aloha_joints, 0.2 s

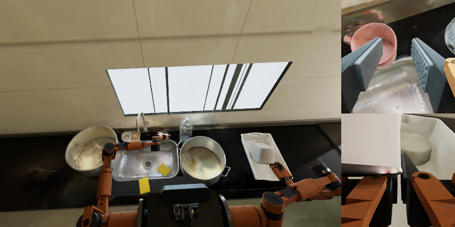R joints -35 18 -52 -64 97 -63 11, 418 -772 73, 94 1 -35, 4 -100 8, 3. L joints 2 82 24 -79 -52 47 -73, 674 67 108, 57 -22 -79, -36 -93 0, 35. Camera -63 39 1269, 65 -1 -76, -4 -100 -2
[0.039, 1.429, 0.424, -1.384, -0.916, 0.812, -1.275, 0.48, -0.615, 0.316, -0.914, -1.126, 1.695, -1.106, 0.186, 0.04]

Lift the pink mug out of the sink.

[0.039, 1.429, 0.424, -1.384, -0.916, 0.812, -1.275, 0.50, -0.616, 0.318, -0.913, -1.126, 1.697, -1.107, 0.187, 0.00]
